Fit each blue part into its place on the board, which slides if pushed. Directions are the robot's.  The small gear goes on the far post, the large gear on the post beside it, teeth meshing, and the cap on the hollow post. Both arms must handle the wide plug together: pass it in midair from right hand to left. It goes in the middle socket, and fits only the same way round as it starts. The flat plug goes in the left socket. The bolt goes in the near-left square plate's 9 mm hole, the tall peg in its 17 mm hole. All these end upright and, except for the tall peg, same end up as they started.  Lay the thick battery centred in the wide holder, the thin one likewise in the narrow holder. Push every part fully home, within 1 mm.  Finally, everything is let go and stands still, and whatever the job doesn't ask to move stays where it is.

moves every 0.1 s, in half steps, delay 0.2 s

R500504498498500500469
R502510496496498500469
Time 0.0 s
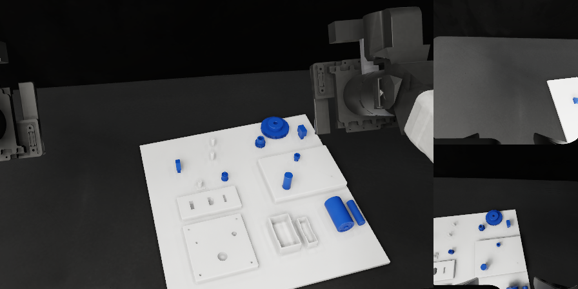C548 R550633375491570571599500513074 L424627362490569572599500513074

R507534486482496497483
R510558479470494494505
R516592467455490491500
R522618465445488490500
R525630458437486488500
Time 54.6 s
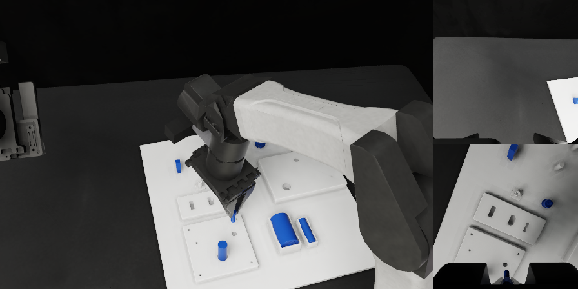C548 R508666355488598513578501562009 L424627362490569572599500513074

R512540477490500493491
R512536477490498493491
R512532477490498493491
R512530477491498491491
R512528477491498491491
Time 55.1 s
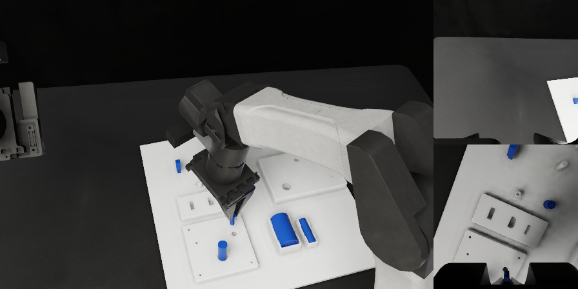C548 R508669355488598514579501562009 L424627362490569572599500513074

R510528479490498493491
R509524483492500493491
R507518488494500496491
R502514494
R502510496
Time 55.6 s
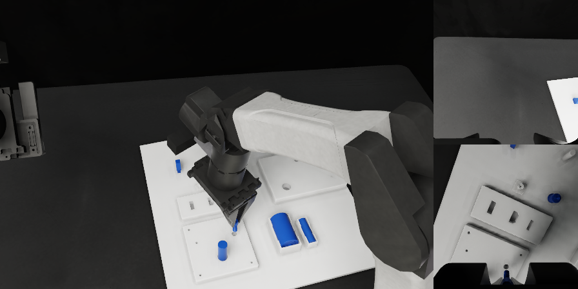C548 R509671352490599511578501562009 L424627362490569572599500513074

R500508498
hold
hold
hold
hold
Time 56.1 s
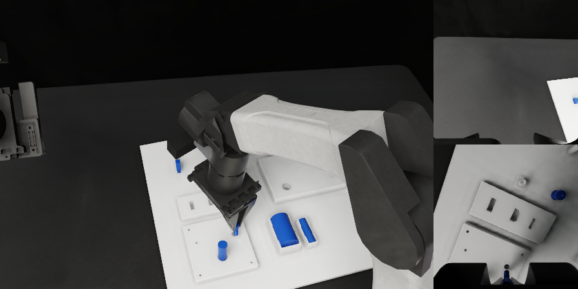C548 R509672352491599510578501562009 L424627362490569572599500513074

R500506502498500498491
R502514502
R502514504
R502510504498500498491
R502508504
R500508504
R500508506
R500508506500500500491
R497508508
R497508508
R497510510
R495510510
R495510512502500500491
R495510512
R495510512
R495512510
R495512510
R497512510
R497512510
R497512510
R497512510
R497512508
R497512508
R497512508
R497512508
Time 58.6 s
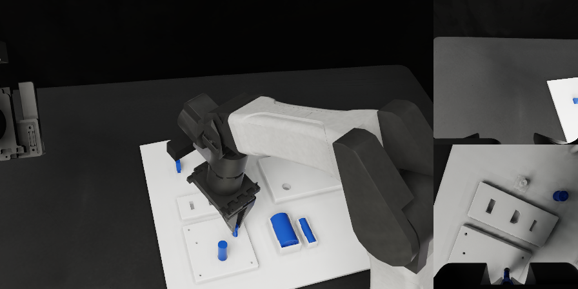C548 R509674352491599510578501562009 L424627362490569572599500513074

R498512506
R498512506
R502508500
hold
hold
R504502498498500498491
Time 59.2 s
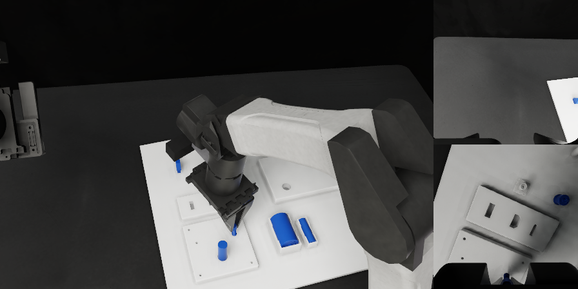C548 R508675353491599510578501562009 L424627362490569572599500513074

R504502496
R506504494496500498491
R509504493494500496491
R507506492494500496491
R506508494494500496491
R506508494494500496491
R506508494494500496491
R507508492494500496491
R507508492494500496491
R507508492494500496491
R506508494494500496491
R506508494494500496491
R506508494494500496491
R507506492494500496491
R507506492494500496491
R506506494
R506506494494500498491
R506506494
R507506492494500498514
R507506492496500498512
R507506492496500498512
R504496496
R500486502
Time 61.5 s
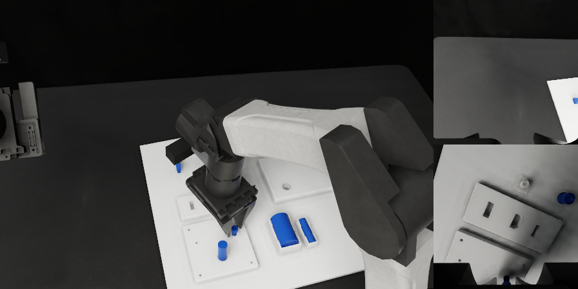C548 R509678352494600507578501562020 L424627362490569572599500513074

R500486502
R498486502
R498486504
R498486504
R498488504
R498488504
R498492502
hold
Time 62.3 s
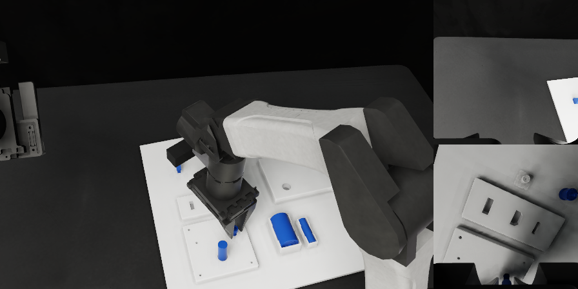C548 R509677352494600507578501562020 L424627362490569572599500513074

hold
hold
R500494500
R500486500
R500462502
R496440506
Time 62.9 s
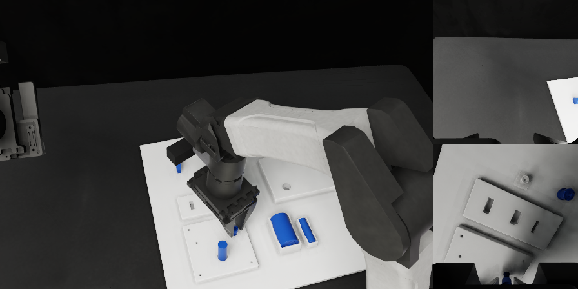C548 R510676351494600507578501562020 L424627362490569572599500513074

R487424517506500504500
R482420525509500509500
R489442537513502509500
R499464548515506509500
R515480577521514512500
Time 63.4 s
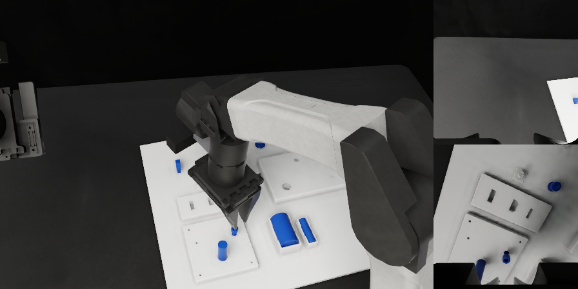C548 R510665351494600506578501562020 L424627362490569572599500513074

R525486604529518516500
R535484633539524521510
R544484643543526519510
R554488646543528519500
R558494642539530517500
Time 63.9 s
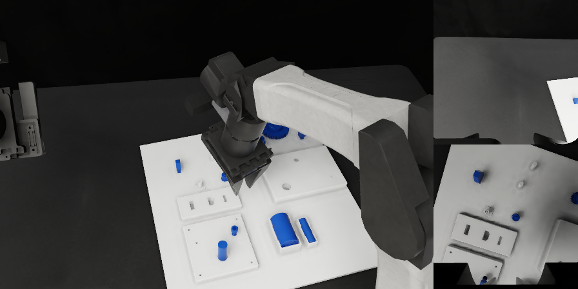C548 R513663369485596525585500552029 L424627362490569572599500513074

R557506624531528514500
R551520608525524512500
R536548581513518509500
R528574558504516506500
R518596527494510504500
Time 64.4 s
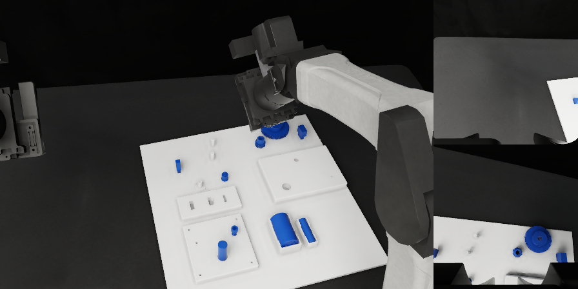C548 R523657402480576561594499533030 L424627362490569572599500513074

R512604507490508501500
R508590497488506499500
R506574494488504499500
R506556496490504499500
R506548496490504499500
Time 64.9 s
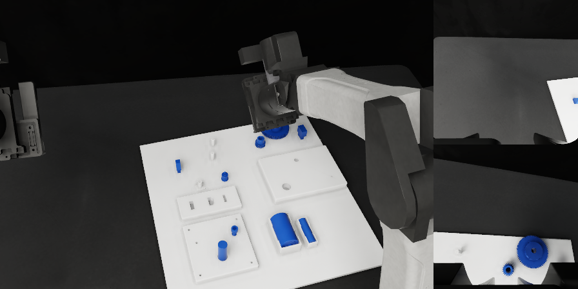C548 R524666406480575563595499530030 L424627362490569572599500513074

R506546496490504499500
R506546496490504499500
R506546496490504499500
R506546496490504499500
R506540494490502499500
R504524496
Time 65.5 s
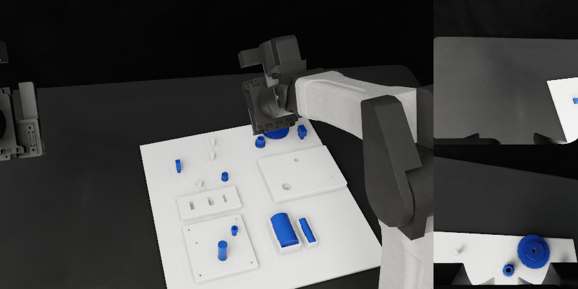C548 R524669406481576562596500530030 L424627362490569572599500513074

R502506500
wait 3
R500500504
R497500508
R497504518
R494506526
R494500530
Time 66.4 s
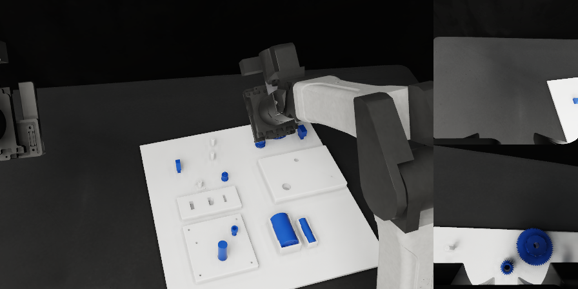C548 R525673405482578559596500529030 L424627362490569572599500513074

R492486533508500503500
R490480531510500503500
R490482529510500503500
R492488526508500503500
R492494522508500503500
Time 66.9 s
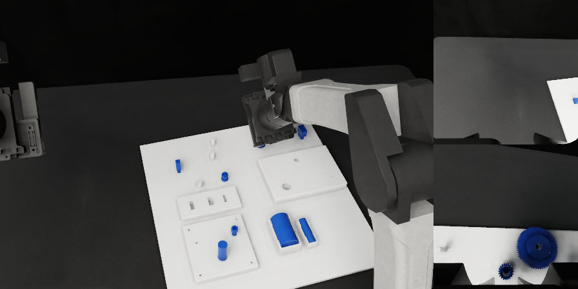C548 R525678406483580558596500528030 L424627362490569572599500513074

R493492520508500503500
R495492514
R497496508
R498496506
R498496506
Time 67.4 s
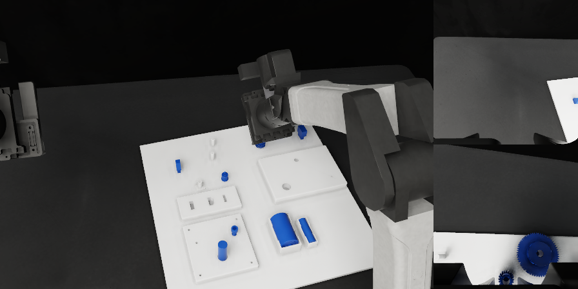C548 R525678408482578560596501528030 L424627362490569572599500513074

R498496506
R498496506
R498496506
R498494506
R498492506
R498492506
R498494506
R498494506
R498492506
R498494504
R498496502
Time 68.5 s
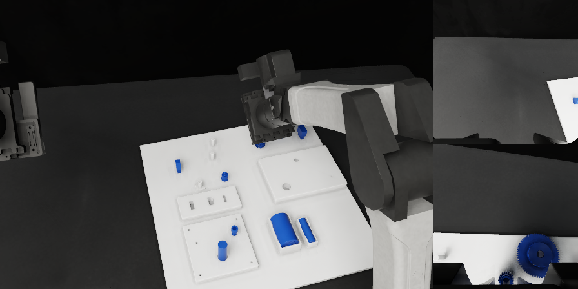C548 R524678409482578560596501528030 L424627362490569572599500513074

hold
hold
R500500500500500500470
R500500500500500500470
R500500500500500500484
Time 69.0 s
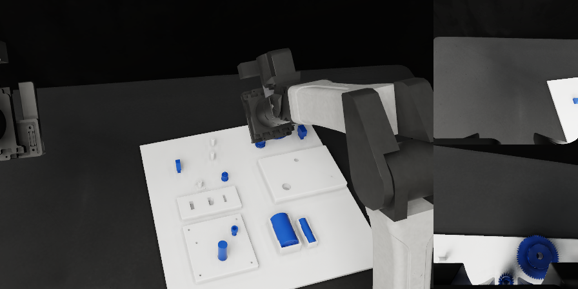C548 R524677409482577561596501528023 L424627362490569572599500513074

R500500500500500500488
R500500500500500500488
R500500500500500500488
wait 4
R500492500
R500484500
R498460500
R496438498
R476430498504494500490
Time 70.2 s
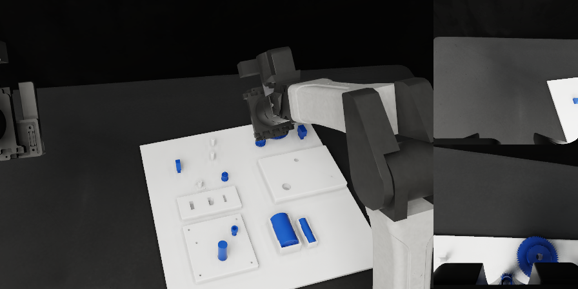C548 R524677409482578560596501528012 L424627362490569572599500513074

R456428501510490503490
R426442497514484505490
R396454491516478505490
R385462488516476505490
R388466490514478505490
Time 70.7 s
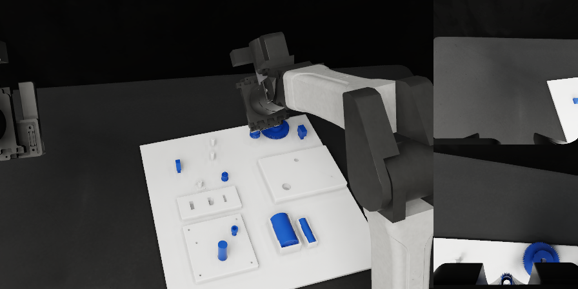C548 R516670409478577560594501534012 L424627362490569572599500513074

R418476494510484505490
R444490496506488502490
R472510496502494500490
R486522495
R490526493
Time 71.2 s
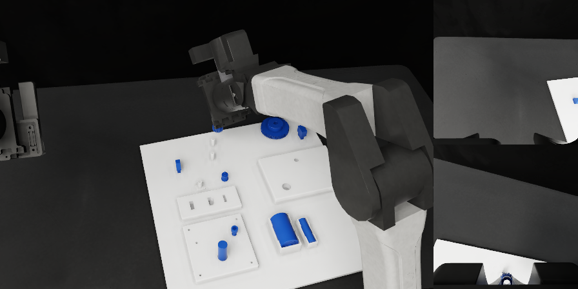C548 R501665409469572563590501544012 L424627362490569572599500513074

R493534487
R495542484494498498490
R497548480492498495490
R500550476490498495490
R500548474490498495490
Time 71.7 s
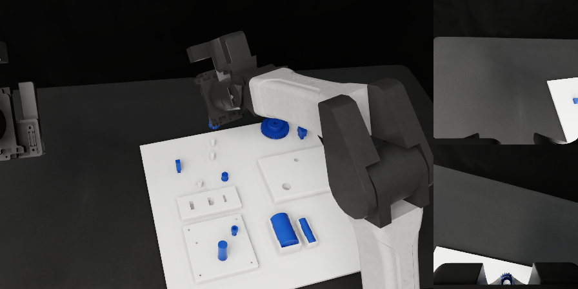C548 R500666412468568565590501544012 L424627362490569572599500513074

R500542474490498495490
R500538474490498495490
R500536474492498495490
R500536474492498495490
R500530478492498495490
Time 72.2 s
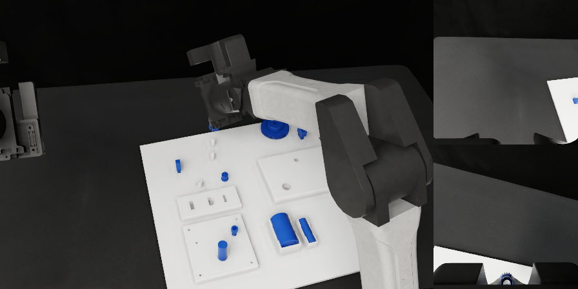C548 R500667412468569565590501544012 L424627362490569572599500513074

R499514488
R500506494
R502504496
R502504496
hold
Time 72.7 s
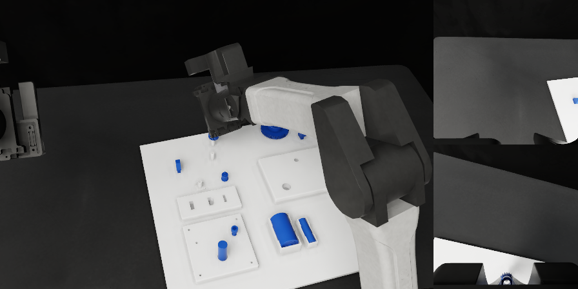C548 R499671409468572562589501545012 L424627362490569572599500513074

hold
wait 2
R498506498
R498514498498498498490
R498514500
R498512502
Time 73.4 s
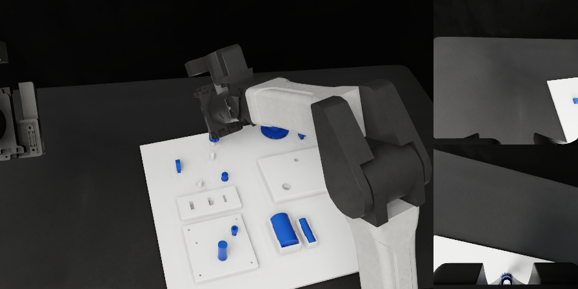C548 R499672408469573561589501545012 L424627362490569572599500513074

R500508504
R500508506
R498508506
R497508508
R497508508
R497508510
R495508510502500500490
R495508512
R495508512502500500490
R495508510502498500490
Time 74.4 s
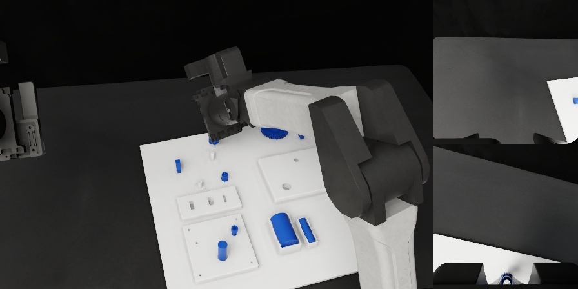C548 R499673408468573561589501545012 L424627362490569572599500513074

R495510510
R497512508
R500512506
R500506502
hold
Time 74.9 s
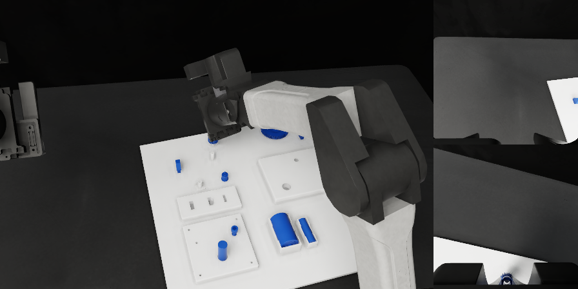C548 R499674409469572562589501545012 L424627362490569572599500513074

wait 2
R500500502
R502502500
R502504500498500500490
R502506498
R502508498
R502512500
R502516498496500498490
R502518498
R502516498
R502516498
R502514498
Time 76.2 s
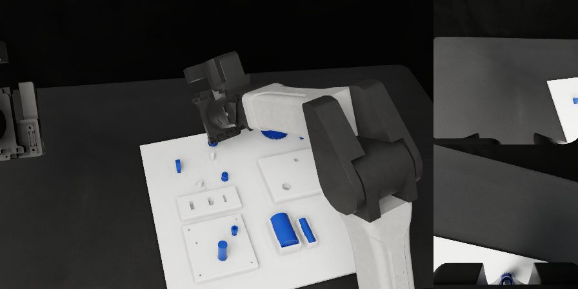C548 R499676409469573561589501545012 L424627362490569572599500513074

R504512498
R504508498
R502506498
R504506498
R504506498
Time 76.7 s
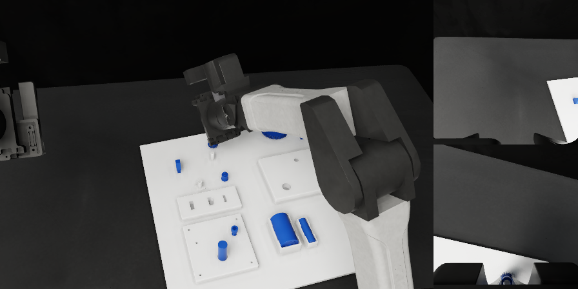C548 R499677409469573561589501545012 L424627362490569572599500513074

R502506498
R502506498
R502506498
R502506498
R502506498
R502506498
R502504498
R502504498
R502504498
R502504498498500500514
R502504498498500500512
R502504498498500500512
R498492504
R495480508
R496482506
R496480506
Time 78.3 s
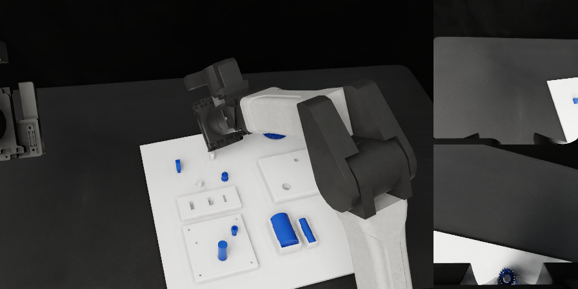C548 R499680408470575558589501545024 L424627362490569572599500513074

R496482506
R495482508
R496480506
R495482508
R495482508
R496482506
R496482506
R496482506
R498484506
R498484504
R500486504
R500486504
R500486504
R498486502
R498486502
R500486504
R500488504
R500494502
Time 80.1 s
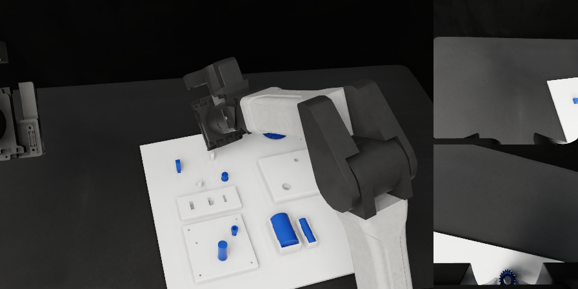C548 R499680408469575559589501545024 L424627362490569572599500513074

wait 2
R500492500
R500486500
R502462500
R502440498
R500422506
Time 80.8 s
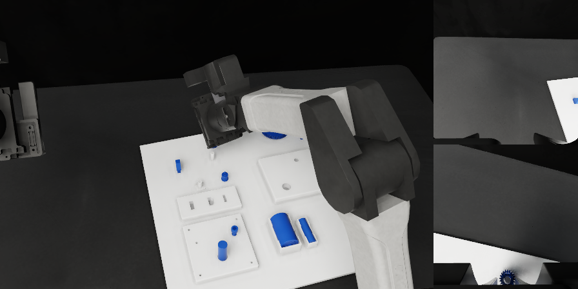C548 R499678407469575559589501545024 L424627362490569572599500513074

R497410514508502503500
R515428521508506503500
R533454522504508502500
R568482527498516500500
R600496533496522498500
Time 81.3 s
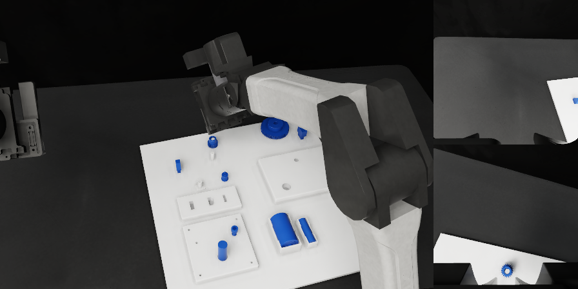C548 R500665407469574560589501545024 L424627362490569572599500513074

R619494540496528498523
R626492539496528498523
R614492534498526498511
R602490535500524500500
R572500527500516500500
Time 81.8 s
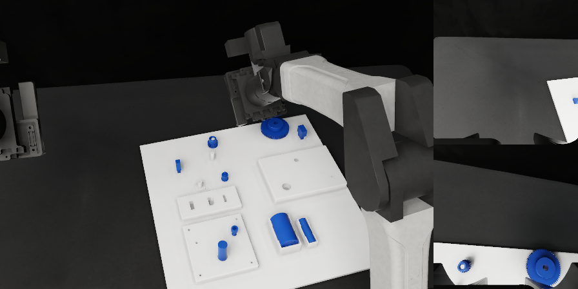C548 R523667413482578560596501528047 L424627362490569572599500513074

R549512521500512500500
R525528516500506500500
R511542513
R508552503
R511564491488502497500
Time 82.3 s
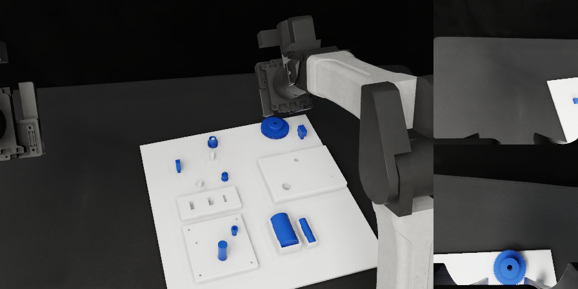C548 R532665417486575564598501521047 L424627362490569572599500513074

R511564487486502497500
R511560489486502497500
R511558489488502497500
R511558491488502497500
R511558489486502497500
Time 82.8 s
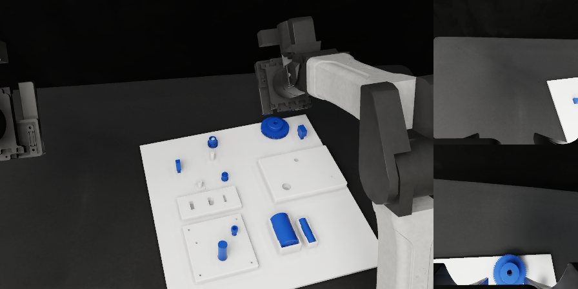C548 R532665418485574566598501521047 L424627362490569572599500513074

R511554489486502497500
R511552491488502497500
R509542491490502497500
R504524494494500498500
hold
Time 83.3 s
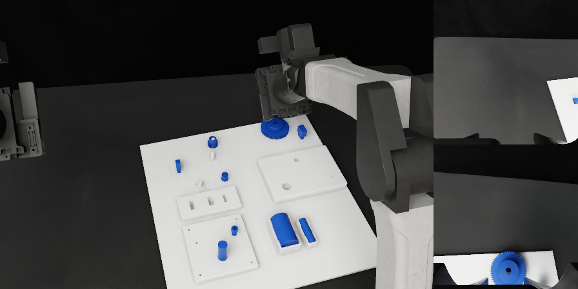C548 R533671417486577563598501520047 L424627362490569572599500513074

R500494502
R500494502
R500494502
R500494502
R500494502
R500494502
R498494502
R500494502
R500494504
R498494506
R497496510
R497500520
R496502530
R496504530
R498506524
